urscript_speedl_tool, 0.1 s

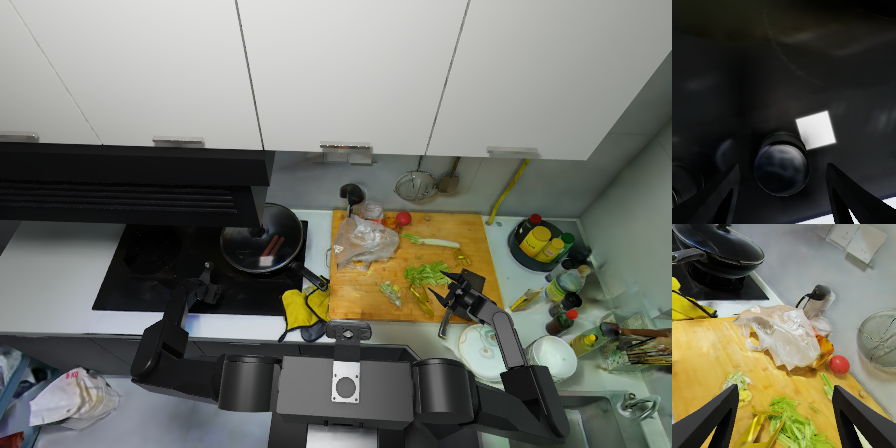R 346 1127 566, -66 26 70, 59 -40 71, 63. L -446 1345 625, 11 92 37, 96 1 -29, 59. Camera 1368, 1 82 57, 100 -2 0

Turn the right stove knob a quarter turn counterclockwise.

speedl(in_tool([0.000, 0.000, 0.000, 0.00, 0.00, 0.00]), a=5) # right
rq_move(93) # right
speedl(in_tool([-0.017, -0.004, 0.045, 0.01, 0.01, 0.03]), a=5) # left
rq_move(101) # left
